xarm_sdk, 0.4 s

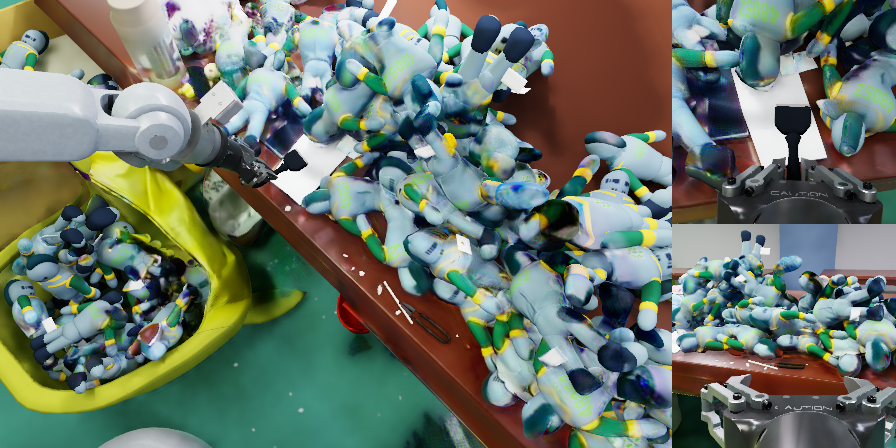R 413 -197 152, 94 16 -29, 16 -99 -1, 101. L 685 261 80, 46 -9 -88, -20 -98 0, 18. Camera 455 -135 785, 30 30 -90, 69 -73 -1
right.set_servo_cartesian([413.2, -197.4, 151.8, -177.8, -73.3, 7.3])
right.set_gripper_position(850)
left.set_servo_cartesian([684.7, 261.4, 80.3, -179.9, -28.2, -11.7])
left.set_gripper_position(149)

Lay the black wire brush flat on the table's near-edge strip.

left.set_servo_cartesian([681.7, 259.7, 77.9, -180.2, -27.8, -12.0])
left.set_gripper_position(0)
